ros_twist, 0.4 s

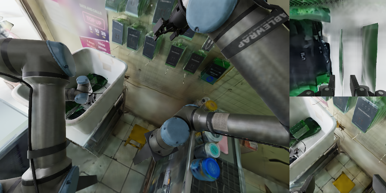R 370 -353 435, 48 3 -88, 2 -100 -2, 88. L 552 64 -254, -1 0 -100, 67 -74 0, 26. Camera -59 -40 663, 49 -36 -80, -37 -91 19

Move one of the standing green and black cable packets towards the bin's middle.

right_twist: {linear: {x: 0.000, y: 0.000, z: 0.000}, angular: {x: 0.00, y: 0.00, z: 0.00}}
right_gripper: {position: 0.088}
left_twist: {linear: {x: -0.001, y: 0.001, z: -0.031}, angular: {x: 0.00, y: 0.00, z: 0.00}}
left_gripper: {position: 0.027}
